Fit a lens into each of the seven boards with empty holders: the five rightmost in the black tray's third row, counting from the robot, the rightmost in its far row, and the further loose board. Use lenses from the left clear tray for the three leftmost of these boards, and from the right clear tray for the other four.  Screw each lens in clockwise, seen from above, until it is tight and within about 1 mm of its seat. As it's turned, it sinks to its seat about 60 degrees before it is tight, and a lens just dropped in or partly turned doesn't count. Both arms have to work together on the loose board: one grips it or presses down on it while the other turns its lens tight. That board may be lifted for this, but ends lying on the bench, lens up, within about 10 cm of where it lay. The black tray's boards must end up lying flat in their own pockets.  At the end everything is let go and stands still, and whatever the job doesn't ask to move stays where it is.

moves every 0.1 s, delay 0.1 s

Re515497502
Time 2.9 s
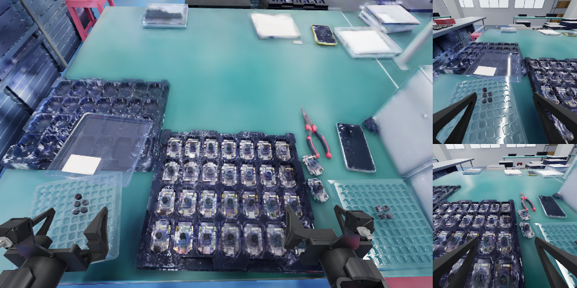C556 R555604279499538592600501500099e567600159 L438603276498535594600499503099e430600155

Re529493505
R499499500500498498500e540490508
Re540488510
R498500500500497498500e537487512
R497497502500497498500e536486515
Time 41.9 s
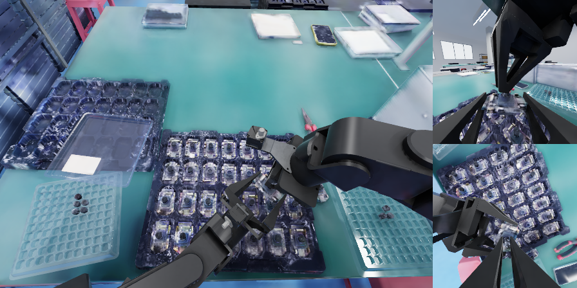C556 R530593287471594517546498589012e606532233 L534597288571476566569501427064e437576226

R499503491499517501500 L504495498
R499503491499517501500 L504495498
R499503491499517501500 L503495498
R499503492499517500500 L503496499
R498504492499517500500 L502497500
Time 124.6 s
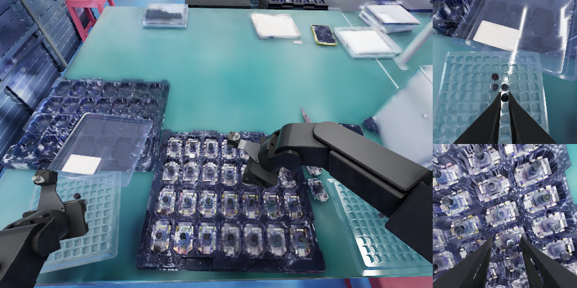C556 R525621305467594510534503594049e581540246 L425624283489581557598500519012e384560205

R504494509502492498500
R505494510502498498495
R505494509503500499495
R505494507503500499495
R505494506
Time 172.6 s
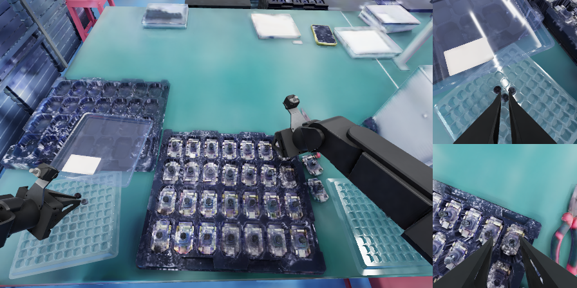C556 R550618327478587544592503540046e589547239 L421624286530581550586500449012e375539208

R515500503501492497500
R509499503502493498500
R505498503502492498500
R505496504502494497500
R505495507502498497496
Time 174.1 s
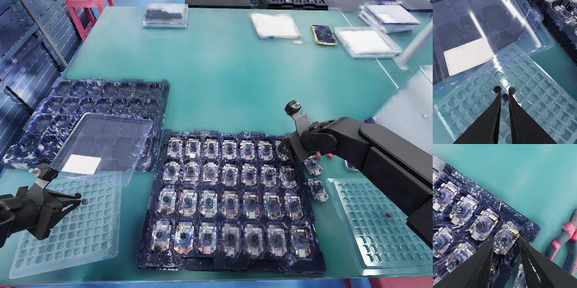C556 R554621327472587541583500555043e587544242 L421624286530581550586500449012e375539208

hold
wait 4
R499499499
R498499499
R499500499501500501495
R502501499500500500495
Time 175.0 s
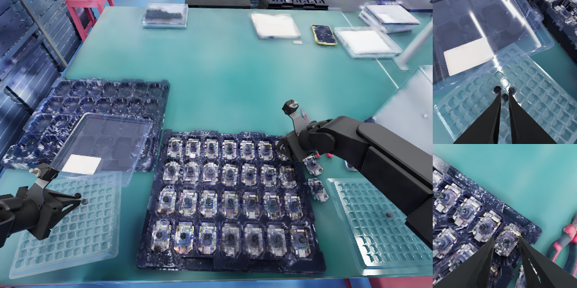C556 R553621327472587541583500557042e587544242 L421624286530581550586500449012e375539208

R504502499500501500490
R505502499500501500490
R505503498499501500490
R505502498499501500490
R505502499500501500490
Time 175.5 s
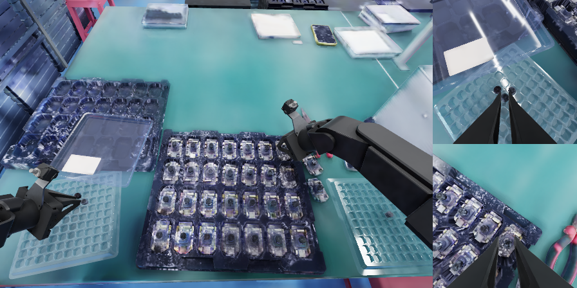C556 R552620328472586541582500557024e587544242 L421624286530581550586500449012e375539208

R504501500500501500490
R502501499499500500491
R502501499500500500493
R503501500500501500494
R501501499500500500495
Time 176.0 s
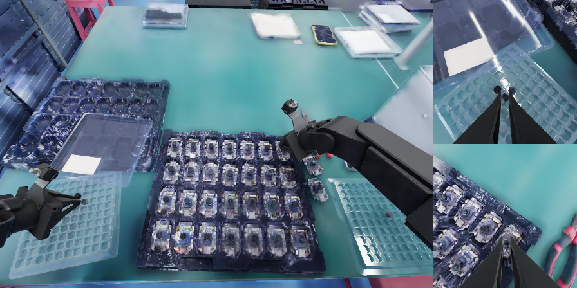C556 R552620328471586542582500557012e587544242 L421624286530581550586500449012e375539208

R501501499500500500495
R501501499499500500505
R502501499
hold
hold
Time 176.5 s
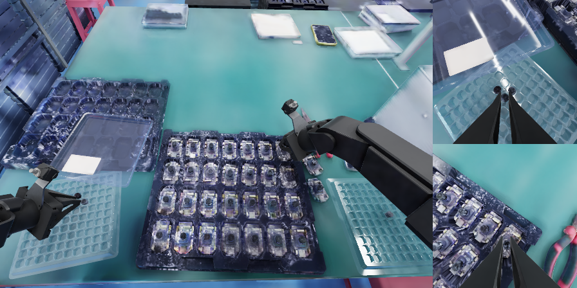C556 R552620328471586542582500557012e587544242 L421624286530581550586500449012e375539208

R499503497500505500500
R498507494500510500500
R493511487500513501500
R492515484499516501500
R492513486498517502500
R491512488497517502500
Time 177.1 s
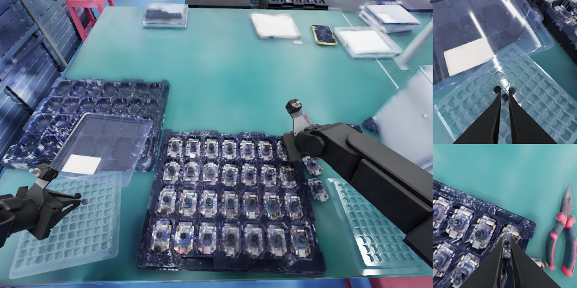C556 R554620328484585550594498534012e589548239 L421624286530581550586500449012e375539208

R491511490497518501500
R493511492497519501500
R493510493497518502500
R492510495497518502500
R492510495497519501500
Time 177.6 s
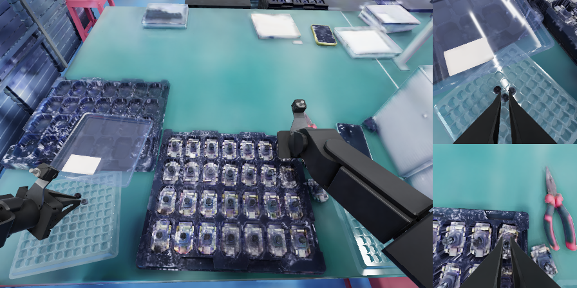C556 R555620327502585553600499499012e585553238 L421624286530581550586500449012e375539208

R491511496498520502500
R491511497498519502500
R490511497497519502500
R492509497497520502500
R492507497498520502500
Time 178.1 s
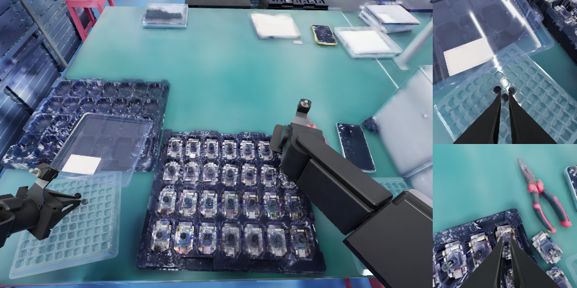C556 R556620328521585549593498463012e575555241 L421624286530581550586500449012e375539208

R493505495498519503500
R495503493498520503500
R493503495498512503500
R492505497498503502505
R494504497498500502505
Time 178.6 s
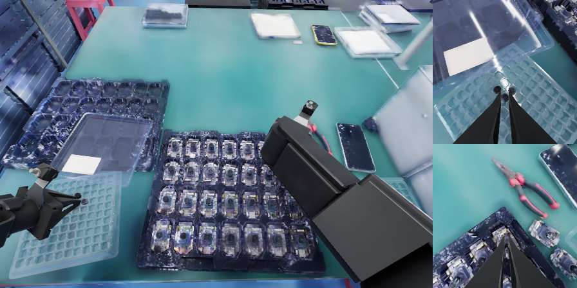C556 R557620327533585541579499439006e565555244 L421624286530581550586500449012e375539208

R494504498
R494504498499500502505
R494504497
R493504497499500501505
R493504498
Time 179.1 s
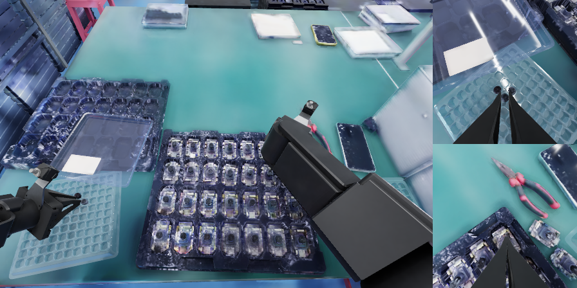C556 R557620327532585541579499439000e565554244 L421624286530581550586500449012e375539208

R493504498
R494504498
R498497501499500501540
R502491503499500501540
R504489501500496500538
R507486501502491499517
R508484501503484498506
R513487499503481497500
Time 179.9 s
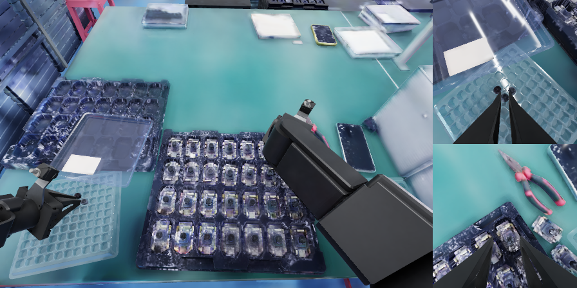C556 R554619326525588540584501445046e569554243 L421624286530581550586500449012e375539208

R509490499503480497500
R503491501503480498500
R502492503502480498500
R505493504502480498500
R510494504502481497500
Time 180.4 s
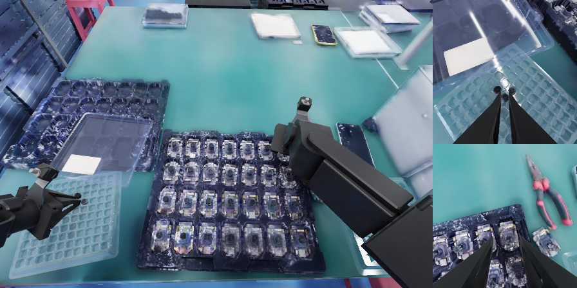C556 R553617325509588547597502478046e582553239 L421624286530581550586500449012e375539208

R512493504502482497500
R510492505502482497500
R510489507503482498500
R512487509503482498500
R517489509502483497500
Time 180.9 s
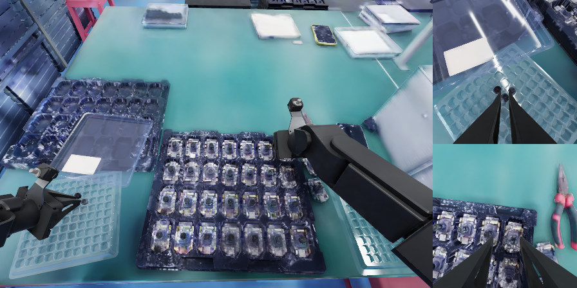C556 R551618325490587548599503514046e588550238 L421624286530581550586500449012e375539208

R518495507502484497500
R516498505502484497500
R515501502502488497500
R516501502502492496500
R514499501502493497500
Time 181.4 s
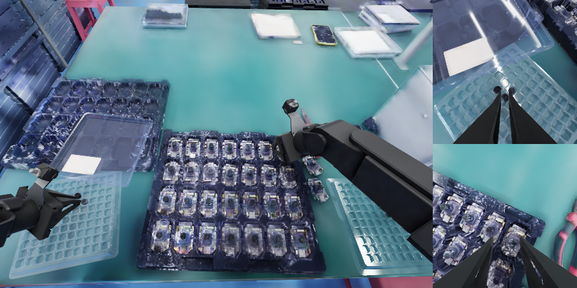C556 R550620325476587543590503543046e590546239 L421624286530581550586500449012e375539208

R511498502502493497500
R512496503502495497500
R513497505502499497496
R511498506502500498500
R509497505
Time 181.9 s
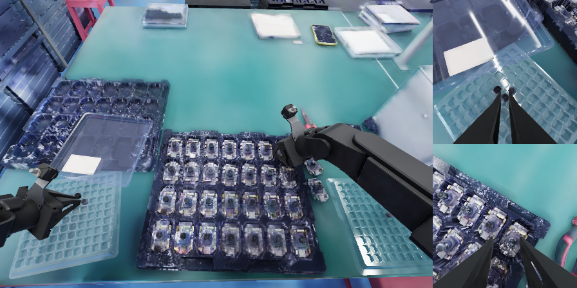C556 R551622324473587541586503550044e590546239 L421624286530581550586500449012e375539208

R508495505
R505494504
R505494504
R505494504
R504494504
R502493504
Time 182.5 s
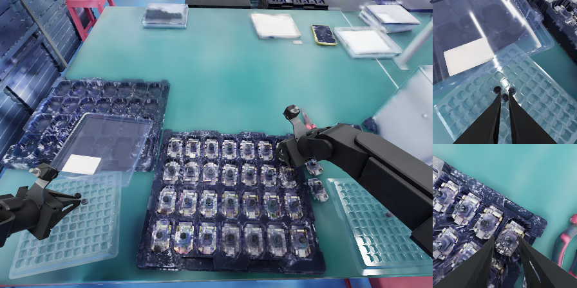C556 R553622324474587542587502550043e590546239 L421624286530581550586500449012e375539208

R501495503
R502498501
R502500500
hold
hold
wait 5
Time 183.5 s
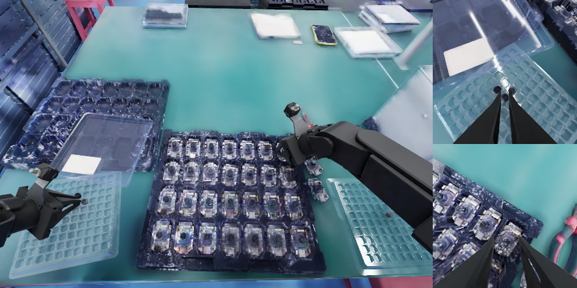C556 R553621325475587543587501550043e590545240 L421624286530581550586500449012e375539208

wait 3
R501500500
R502499500
R502499500500500500495
R501499500500500500495
R499499500500500500490
R499499500500500500490
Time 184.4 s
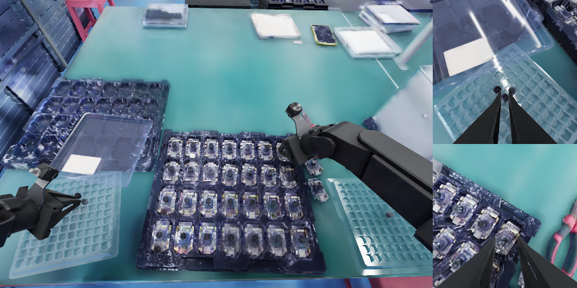C556 R554621325475587543587500550036e590545239 L421624286530581550586500449012e375539208

R499499500501499500490
R499500500500500500490
R501500500500500500490
R499500500500500501490
R500500500500500500492
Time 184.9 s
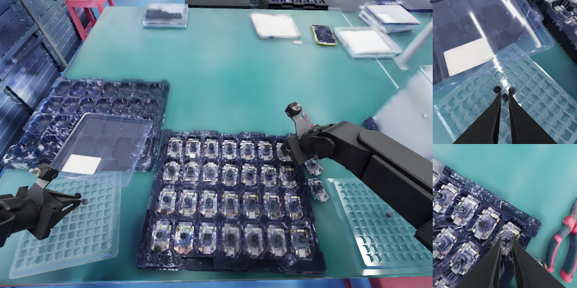C556 R554621325475587543586500550016e590545239 L421624286530581550586500449012e375539208

R501500500500500500493
R500500500500500500494
R501500500500500500495
R500500500500500500495
R499502499500505500505
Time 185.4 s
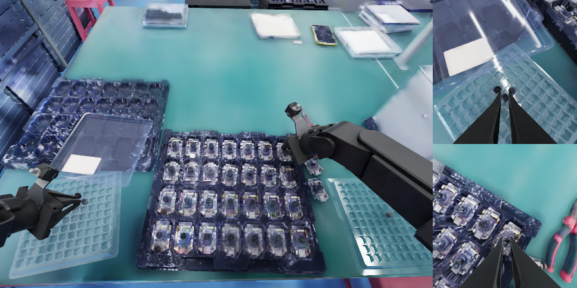C556 R554621325475587543586500550012e590545239 L421624286530581550586500449012e375539208

R497505497500509500500
R491509493500512501500
R490514489499516502500
R490512491498517502500
R488510494498516503500
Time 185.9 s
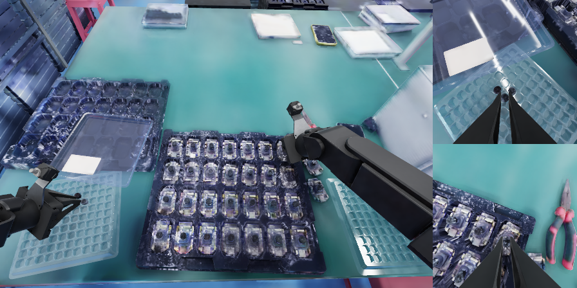C556 R554621326487586550595497530012e590548238 L421624286530581550586500449012e375539208

R491509496498517502500
R491508497498518502500
R491508497498518503500
R491507498499518503500
R492505499499518502500
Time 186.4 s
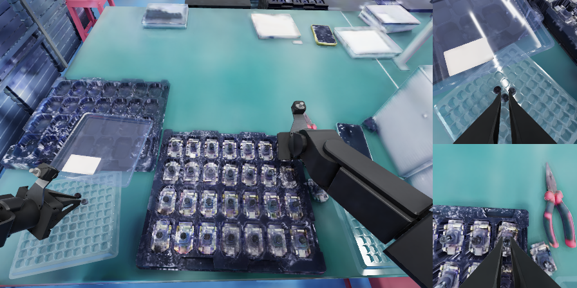C556 R555621326503586551600498499012e586552238 L421624286530581550586500449012e375539208

R492504500499518502500
R495502500499519503500
R497501499499519503500
R496502499499511502500
R495502500500504502500
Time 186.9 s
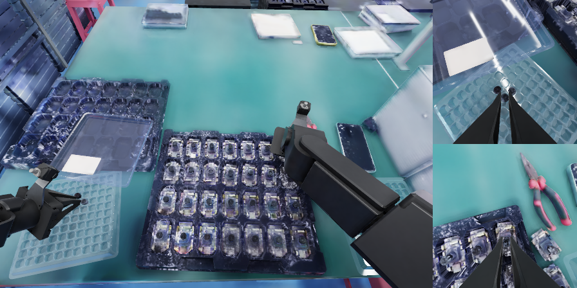C556 R556621326517586547595498469012e578554240 L421624286530581550586500449012e375539208

R495502500
R495502500
R495502500
R495502500
R495502499
R495502499
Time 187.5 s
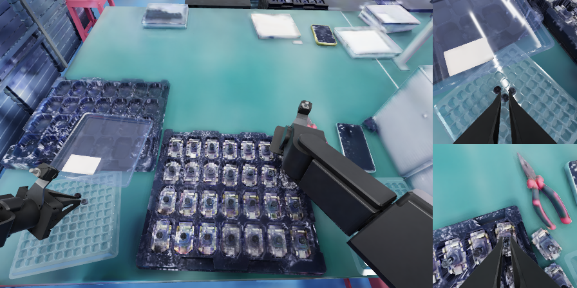C556 R556621326518586547594499466012e577554241 L421624286530581550586500449012e375539208

R495501499
R495501499
R495501499
R495501499
R496501499
R497502499
R498502499
R498501499
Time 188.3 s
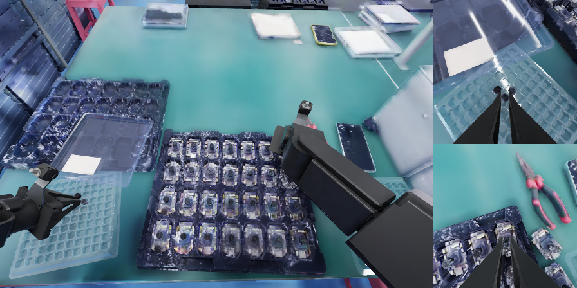C556 R556621326518586547594499465012e577555241 L421624286530581550586500449012e375539208

R498501499
R498501499
R498501500
R498501500
R498501500
R498501499
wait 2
R503499500500499500535 L500498500
R506497500500499500535 L499497501
R510494501500501499525 L498496501
R514492502500502498506 L497495502
R516490503 L498492503
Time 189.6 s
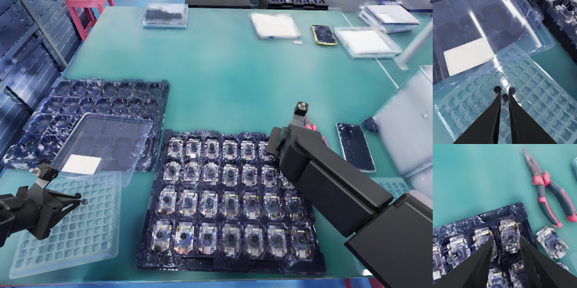C556 R553621326515587547595501468046e577555241 L421624286530582550586500449012e375539208

R516489504 L498490505
R516486504502502498500 L499485506
R516484505502502498500 L498482507
R517480506502501498500 L508477508502497499500
R521477506502502497500 L517473509502494499500
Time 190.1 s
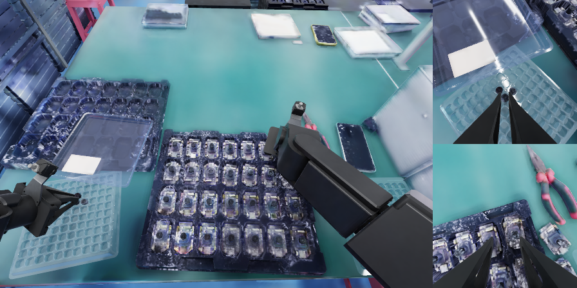C556 R550620325513588546595502468046e577555240 L420621287528583549587500450012e375538209

R529474502502501496506 L533472508502495498500
R533475498502499496506 L540472508502494498500
R537476495502498496500 L547474508502494497500
R541483490501496496500 L552481508502495496500
R543488485500493496500 L549488509502493497500
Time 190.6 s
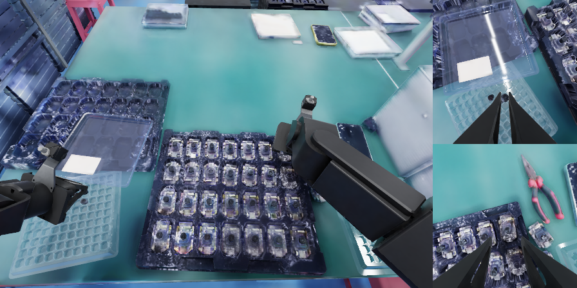C556 R555613322511588546596502473051e585552238 L431612291518583553594502465012e378540212

R546493481499493496500 L547493509501492498500
R539498485499498496500 L534494505501497497500
R537499483499497497500 L533493505502497498500
R537497480499493498500 L528494508501491500500
R548497474498492497500 L540496509501492499500
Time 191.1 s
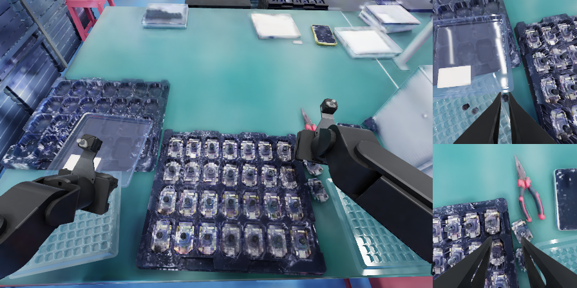C556 R564611316504589546599502487051e598549232 L446611294510582556598501480012e388546221

R547498482498498495500 L538495507501498497500
R542498483499498496500 L529496508501495499500
R534497480499493497500 L519497512501489501500
R544498472497492497500 L534496513501490500500
R547498481498499496500 L535495508501496498500
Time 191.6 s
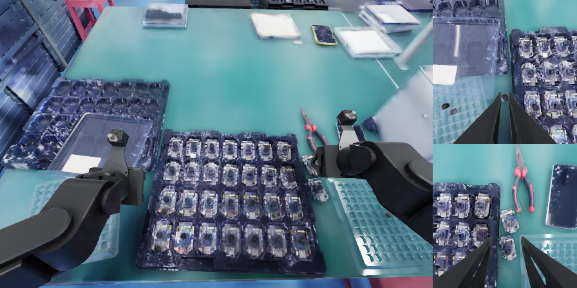C556 R574611307497590543600502502051e611546223 L461611297503582557600501494012e402552229

R545497482499498496500 L528495509502495499500
R536497479498493497500 L519498512501490501500
R546497473497493496500 L530499514501489501500
R546497481499499495500 L532495509501495499500
R544498481499499496500 L528495509501495500500
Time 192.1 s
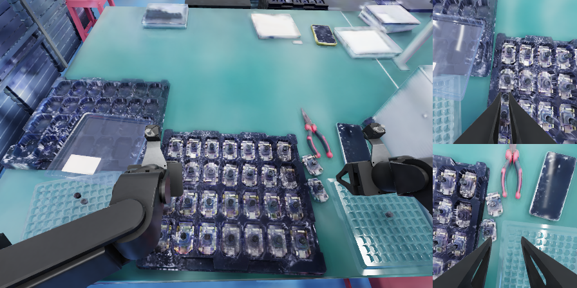C556 R587611298493592539599501514051e621540213 L478611300498582557600499506012e420556237

R538499477498494497500 L519498513501489501500
R548498472497493496500 L529498515501488501500
R547497480498499495500 L531496508501495499500
R542503483498500496500 L524499509501495500500
R536508482498497497500 L511504513501491501500
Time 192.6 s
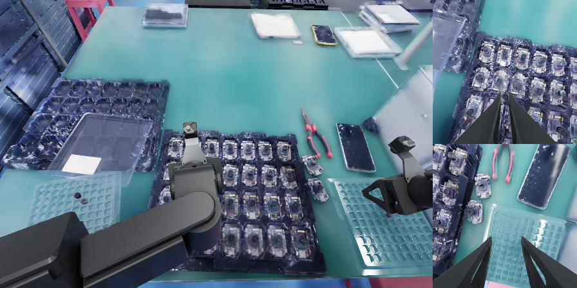C556 R597611290489592536596501527051e627535206 L493611302492582556599499516012e439558241

R540511479497498496500 L513507512501490501500
R545507482497501495500 L520505505500494500500
R540504487499501495500 L514506504500496500500
R533504489499500496500 L504508505500495500500
R533505487498501495500 L503509503499495500500
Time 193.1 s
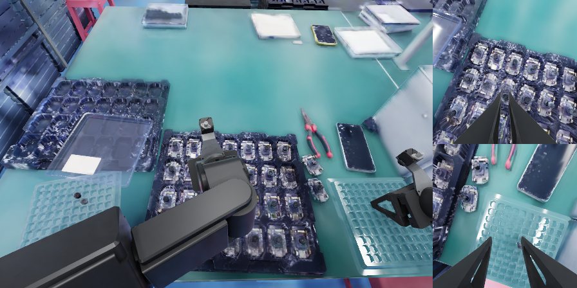C556 R602615285484593533594504535051e629533203 L500612307485581557596499527012e452558241

R534504489499502495500 L502510501498496501500
R532502490499502495500 L507508500
R530503491499503495500 L504507500
R527504493499503495500 L498509500
R525504494499503495500 L496509499
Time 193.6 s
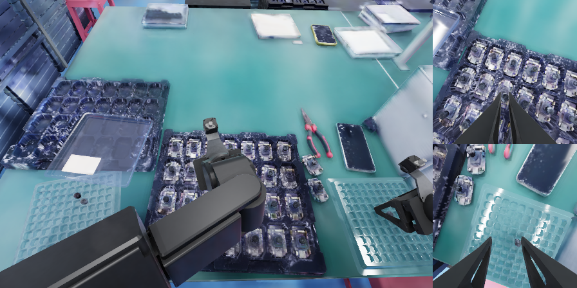C556 R605618283484593532593504537051e629533203 L502614308483581556595500530012e457558241

R523503495500503495500 L498509498
R520501495500502496500 L499505499
R519500495499502496500 L500504499
R520499496499502496500 L500504499
R520499496500502496500 L499504499
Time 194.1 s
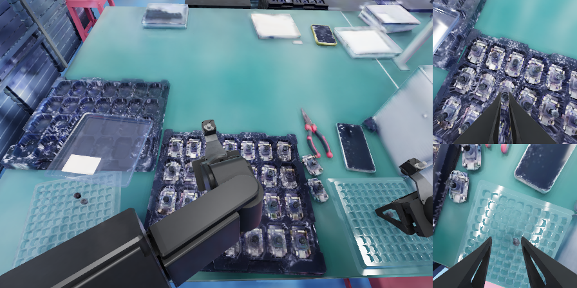C556 R606619282484593532593503536051e629534202 L501615308482581556595500530012e457559240

R520498497500502496500 L499503498
R516497497500502497500 L499503498
R514497498 L500503499
R508498499
R503499500
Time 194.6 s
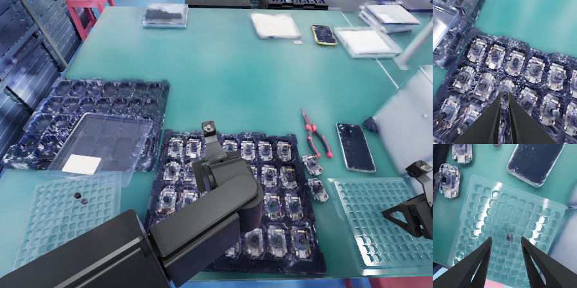C556 R610619281488594532594501535051e630533202 L501616308482582555595500531012e457560240

hold
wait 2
R501501501500500500495 L500502499
R501503501500500500495 L499503499
R502505502500500500490 L499505499
R501505502500500501490 L499505500
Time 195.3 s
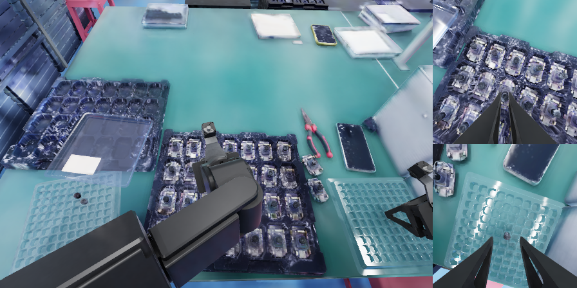C556 R612620281489594532594500534045e630533202 L502617307482582555595500531012e457560240

R499506503500500501492 L499505500
R498507503 L500504499
R494508502 L500504499
R491509502 L500505500
R489510502 L499505500
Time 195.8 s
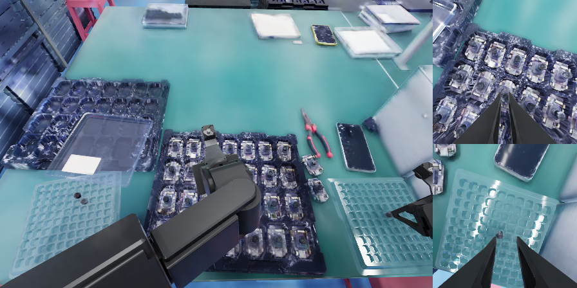C556 R616621281490594532594499533036e630533202 L501619307482581555595500531012e458561239

R490510503 L499505500
R490509502 L499503500
R490507501 L499503499
R490506501 L498503499
R490506501 L498503499
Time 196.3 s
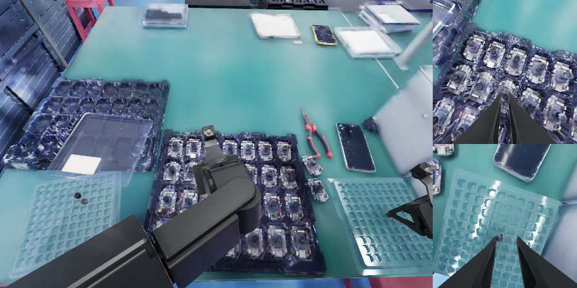C556 R616622282490594533594499533036e629534203 L502620308482581556595500531012e458561239

R490506501 L498503499
R490506501 L498503498
R491505500 L498503499
R496503499 L498502499
R499502498 L498502499
L498502499
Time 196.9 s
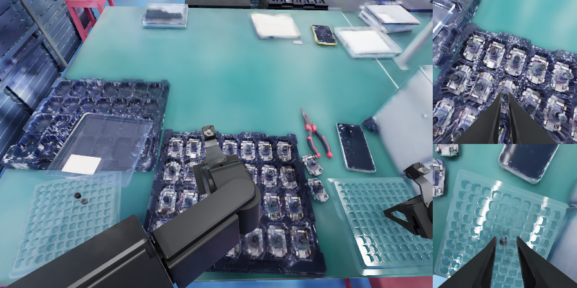C556 R613624282488594532594500534036e628535203 L502620308482581556595500531012e458562239

L499502499
L499502499
L499502499
L499502499
R497500500 L497503498500504500500
R495501500 L494504498500508500500
R496501500 L493505497500515500500
R495500500 L493505497500519500500
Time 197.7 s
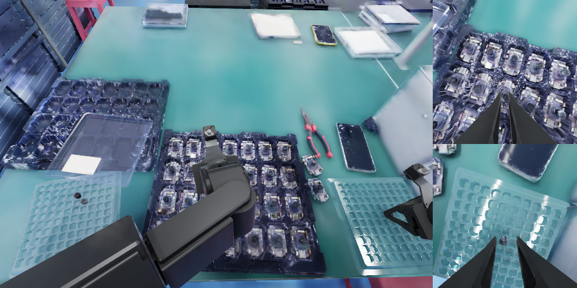C556 R613624282489594532594500534036e628535203 L502620308487581558597499523012e454562239

R496500501 L493505498499521501500
R496499501 L493505499499520501500
R496499501 L493505500499520502500
R497499501 L493505499499519502500
R497499501 L494504499499519502500
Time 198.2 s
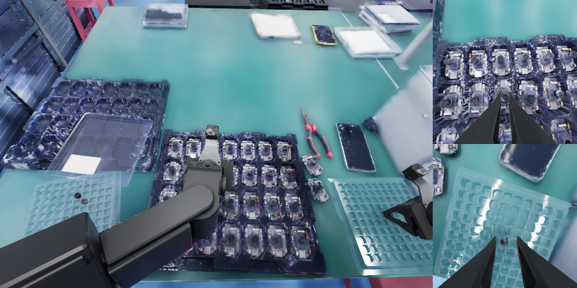C556 R613624282488594532594500534036e628535203 L503620309510580559599498486012e441559240

R498499501 L494503499499520502500
R498499501 L494503500499520502500
L494503501500519502500
L494503503500519502500
L495503504500519502500
